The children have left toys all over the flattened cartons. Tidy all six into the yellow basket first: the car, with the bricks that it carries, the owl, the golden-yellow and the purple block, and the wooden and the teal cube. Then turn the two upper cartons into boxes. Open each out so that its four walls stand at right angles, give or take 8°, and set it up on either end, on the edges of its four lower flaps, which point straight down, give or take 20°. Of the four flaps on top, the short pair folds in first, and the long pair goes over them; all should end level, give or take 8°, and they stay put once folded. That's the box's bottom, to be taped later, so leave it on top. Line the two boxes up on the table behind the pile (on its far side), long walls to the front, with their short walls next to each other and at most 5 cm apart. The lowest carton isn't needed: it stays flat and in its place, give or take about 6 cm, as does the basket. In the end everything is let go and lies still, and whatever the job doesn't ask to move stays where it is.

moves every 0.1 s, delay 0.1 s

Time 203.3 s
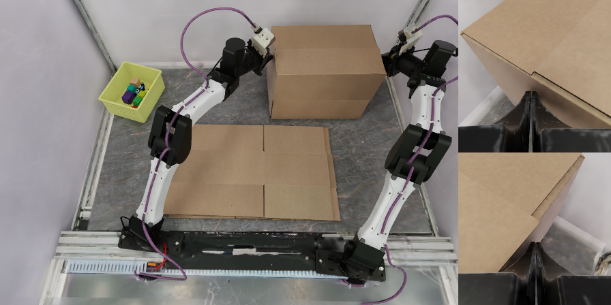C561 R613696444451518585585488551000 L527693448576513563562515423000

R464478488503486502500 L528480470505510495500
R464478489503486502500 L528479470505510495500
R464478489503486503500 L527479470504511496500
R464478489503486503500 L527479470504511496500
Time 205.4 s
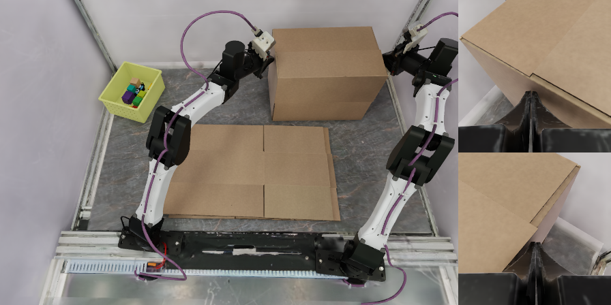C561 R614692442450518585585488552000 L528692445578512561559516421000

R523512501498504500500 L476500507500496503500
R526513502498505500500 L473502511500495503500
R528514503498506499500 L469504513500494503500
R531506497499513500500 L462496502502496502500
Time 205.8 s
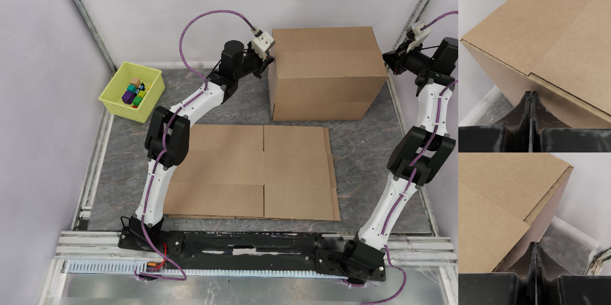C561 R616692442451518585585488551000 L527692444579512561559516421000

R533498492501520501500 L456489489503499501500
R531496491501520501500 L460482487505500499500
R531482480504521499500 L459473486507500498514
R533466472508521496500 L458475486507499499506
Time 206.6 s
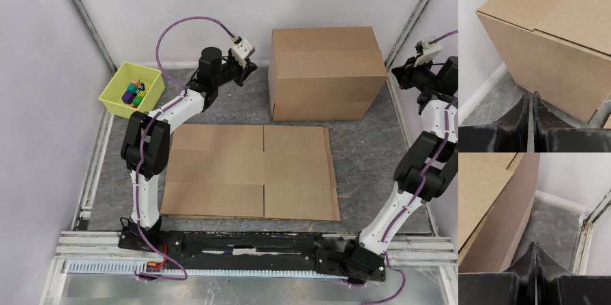C561 R624696430471521593595492531000 L513690434580513559557515419003

R509489468506501495500 L466514489496500506506
R509487467507501494500 L466514488496500506508
R508486464507501494500 L466513487496500506508
R506491456506501495500 L462518483495501507506
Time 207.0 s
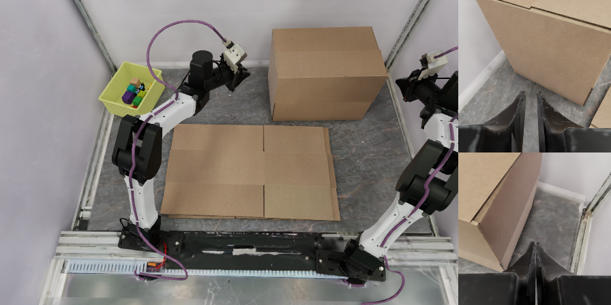C561 R624697417473520594595492529000 L506692429581517556554515417013

R508487466506501494500 L466516488495500506500
R499488471505502492514 L466515487495500506508
R489493473503504491507 L465517484495501507508
R481501468500505491506 L462522480494501508506
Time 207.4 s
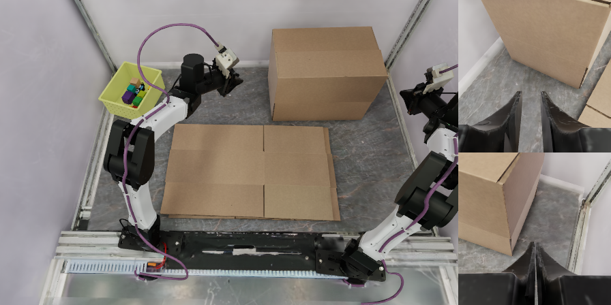C561 R623696406474519595595490528005 L499694425581522554552514416021

R475502476498508490504 L461521479494501508508
R470502486497509488508 L462520480494501507508
R467509492494510489506 L463521479493502507506
R477513494493510491500 L468520483494502506500
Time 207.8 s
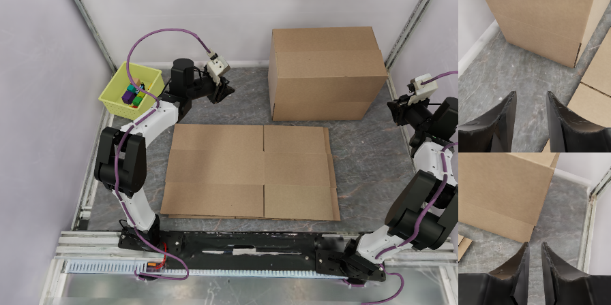C561 R612697398478523595595483526013 L492696419581527551550513414031

R482515495492513491508 L468521482493502506508
R481515495492515490508 L468522480493502506508
R473515495492515489506 L465524476492502507506
R482510496494513491500 L470521481493501506500
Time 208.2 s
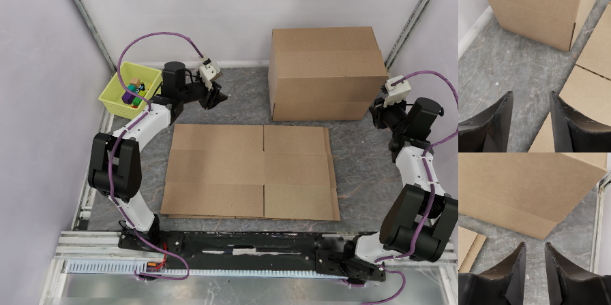C561 R599700396484531594595478523020 L485699414582532548547512412038

R486508496495515491509 L469520480493502506508
R487509496494517491509 L469522479493502506508
R477512494493517491507 L465526475492503506506
R482508495495514493500 L470523479493502505500
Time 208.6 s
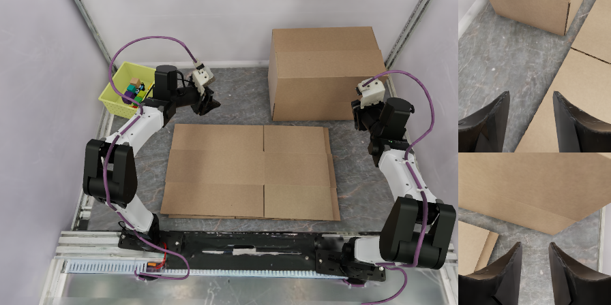C561 R588702395493537593594471519029 L479701410581537545544511411045

R486507497495516492509 L472522478493502505509
R488507499495518491509 L472522476492503505509
R479507502494518490506 L468524472491503505506
R483504504496515492500 L472521477492502504500
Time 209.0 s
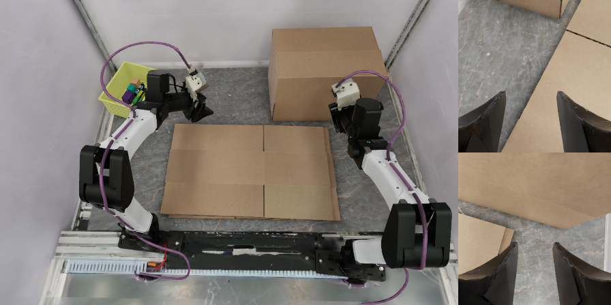C561 R577705394501542591592464515038 L473703405581541542542510410054

R486502505497516491509 L472522475492502504508
R486501503497518490509 L473522473491503505508
R476500503497518489506 L470524470490503505506
R480499503498515492500 L474521474491503504500
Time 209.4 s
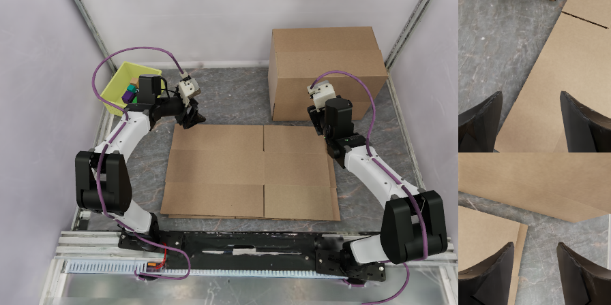C561 R566707393511547588590457512047 L466706401580545540540509409061

R484500502498516491508 L474521472491503504508
R486501500498518490509 L474522470491504503508
R477500501497518489507 L471523468490504504506
R479501501498515491500 L476521471491503502500
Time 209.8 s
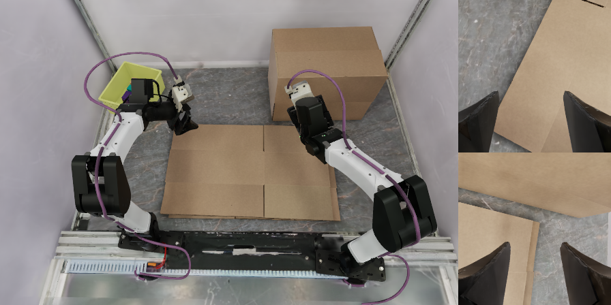C561 R555708393521549585587451507055 L460708397579550537538508408068

R481502499498515490509 L477519471491503502508
R483503498498517488508 L477517471491504502508
R475502498497517487506 L473516470491504503506
R479502498498514489500 L477513474492503502500
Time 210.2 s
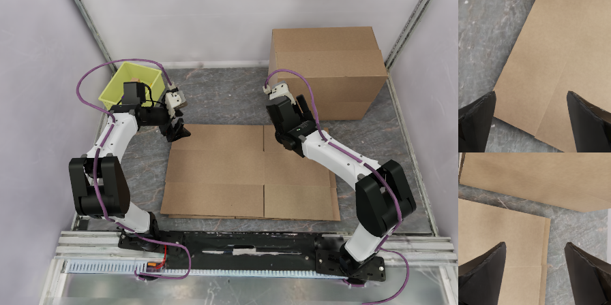C561 R546709393529551581584446504063 L455711393577554534536507407075

R482504495497514488509 L479519474491503502507
R485503494497516487509 L478526473489503503507
R476502497498516486506 L475534472487502504505
R481504495499513487500 L478533474487501503500
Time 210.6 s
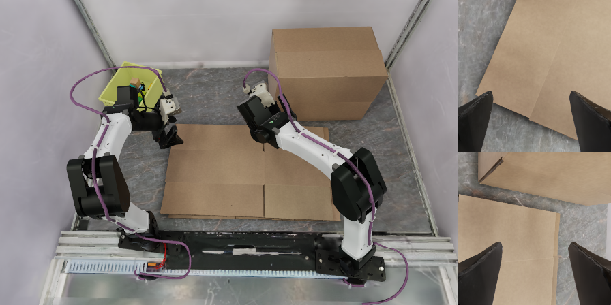C561 R534711393537552577580440502072 L449714388576558530533505406082

R487513495497512485506 L483538481489501503500
R492517500497513484506 L487542487491501503500
R493513507499512486500 L489540491493500503500
R503520512499510488500 L493540494493499502500
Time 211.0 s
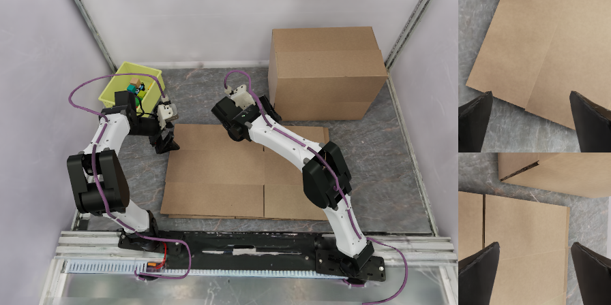C561 R522714393546553572577436499077 L445719386575561527531503405082

R516521512499507489500 L498536496493499501500
R521516518501506491500 L501534496492499500500
R518510521503505493500 L502531494491499500500
R516511521503504494500 L500529493492498500500
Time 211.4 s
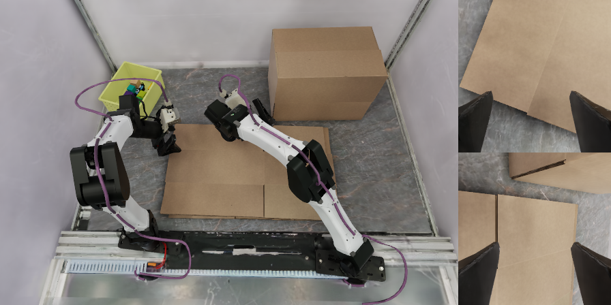C561 R519722396551554567573432499078 L445727387574562525530503405082

R512513518503503494500 L498526493492498500500
R508512515503501494500 L496525493493497500500
R507512512502501494500 L496524492492497500500
R508514510501501493500 L497523491492498500500
